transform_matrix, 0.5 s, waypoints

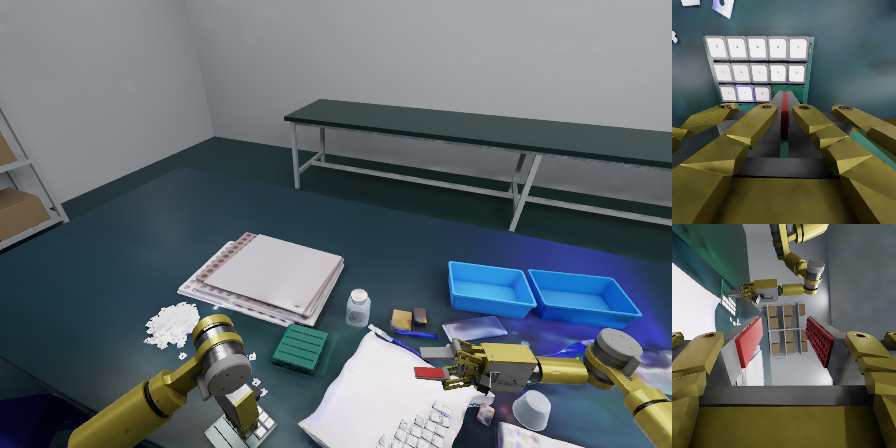R 428 -172 234, 2 100 6, 5 -6 100, 50. L 391 201 33, 1 1 -100, -65 -76 -1, 0. Base. Camera 55 2 809, 83 0 -55, 0 -100 0
right matrix: -0.998 0.055 0.024 0.428 0.021 -0.060 0.998 -0.172 0.056 0.997 0.058 0.234; gripper: 0.050
left matrix: 0.763 -0.646 0.007 0.391 -0.646 -0.763 0.009 0.201 -0.001 -0.011 -1.000 0.033; gripper: 0.000
base: 0.000 0.000 0.000

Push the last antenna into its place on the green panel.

right matrix: -0.998 0.055 0.023 0.428 0.020 -0.061 0.998 -0.172 0.057 0.997 0.060 0.234; gripper: 0.051
left matrix: 0.763 -0.647 0.005 0.373 -0.647 -0.763 0.014 0.213 -0.005 -0.014 -1.000 0.084; gripper: 0.029
